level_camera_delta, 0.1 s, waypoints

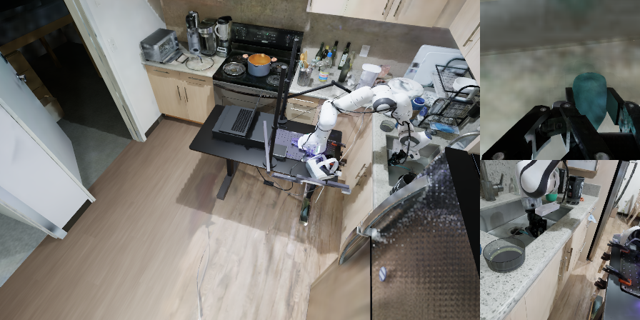R 1167 1430 1155, -24 97 10, 43 1 90, 38. Camera 1326, 0 77 64, 100 0 0

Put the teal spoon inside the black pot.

R501501501501500499462
